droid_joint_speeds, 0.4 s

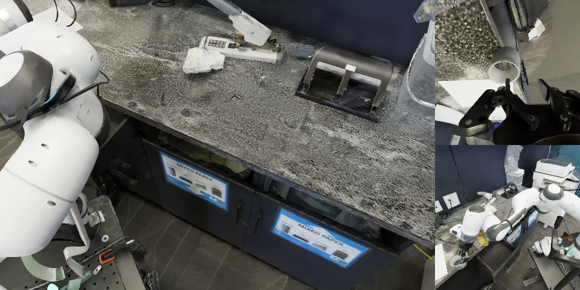R joints 34 74 76 -79 -76 126 7, 97 820 111, -11 45 -88, -97 -24 -1, 55. Camera 284 -221 757, 27 51 -81, 88 -47 0

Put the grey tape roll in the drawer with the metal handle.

[0.15, 0.15, -0.12, 0.18, -0.06, 0.18, -0.03, 0.37]
